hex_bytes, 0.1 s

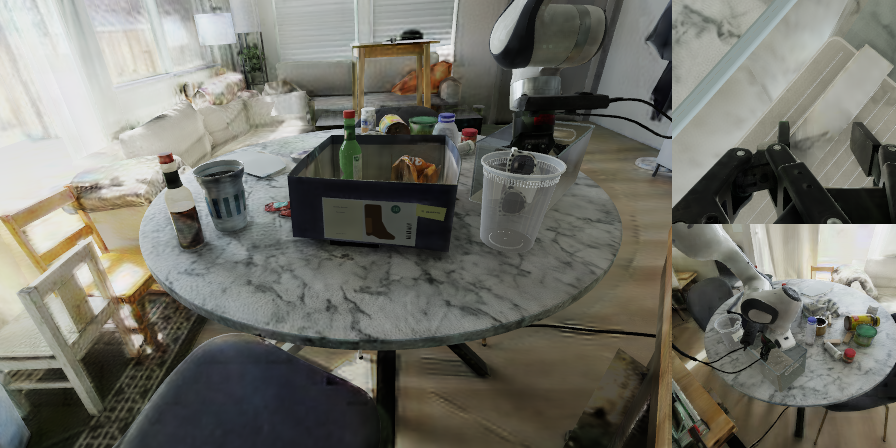R 385 317 662, -3 91 -41, -100 0 8, 49. Camera 339, -3 49 87, 100 6 0

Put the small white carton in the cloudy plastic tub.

7E77F97EC7C5814871E85
